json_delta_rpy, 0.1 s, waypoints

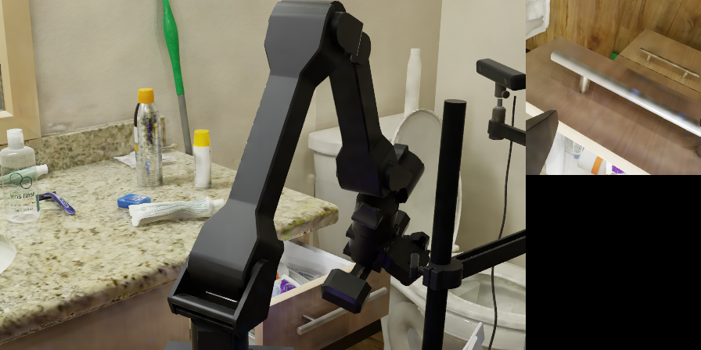R 392 -155 -27, 50 6 -86, -80 42 -43, 86. Camera -641 -105 467, 95 9 -30, 10 -100 0

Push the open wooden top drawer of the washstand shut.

{"arm": {"position": {"x": -12.6, "y": -7.4, "z": -26.2}, "rotation": {"roll": 6.0, "pitch": 1.5, "yaw": -7.4}}}
